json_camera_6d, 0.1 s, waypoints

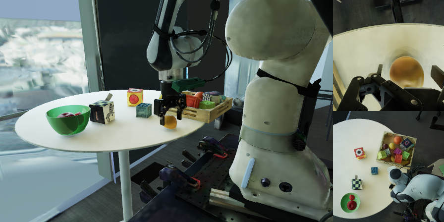R 16 44 819, 0 95 31, -75 21 -63, 85. Camera 325, 0 -95 -31
{"arm": {"position": [0.016, 0.044, 0.819], "rotation": [0.667, 0.231, -0.709, -0.745, 0.208, -0.633], "gripper": 0.085}}

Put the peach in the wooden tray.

{"arm": {"position": [0.013, 0.047, 0.826], "rotation": [0.673, 0.223, -0.705, -0.740, 0.208, -0.640], "gripper": 0.085}}
